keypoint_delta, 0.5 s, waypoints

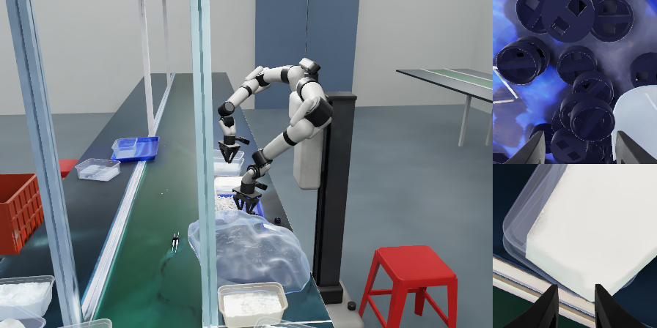R -87 707 1983, -6 100 3, 58 6 -81, 19. L -8 771 1559, -12 99 2, 77 11 -63, 39. Camera 833, 0 34 94, 100 0 0

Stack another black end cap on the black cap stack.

R515511437484498494506500502 L509513500496502499490498505
